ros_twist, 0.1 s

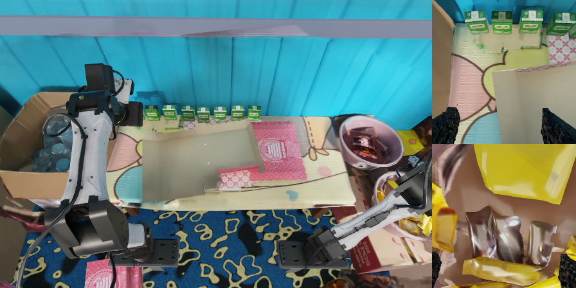R 173 -616 58, -3 5 -100, 6 -100 -6, 90. L 338 306 264, 57 0 -82, 0 -100 0, 64. Camera -147 49 854, 55 -1 -83, 1 -100 1

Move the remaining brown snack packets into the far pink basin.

right_twist: {linear: {x: -0.003, y: 0.006, z: -0.037}, angular: {x: 0.03, y: 0.03, z: 0.00}}
right_gripper: {position: 0.091}
left_twist: {linear: {x: 0.000, y: 0.000, z: 0.000}, angular: {x: 0.00, y: 0.00, z: 0.00}}
left_gripper: {position: 0.064}
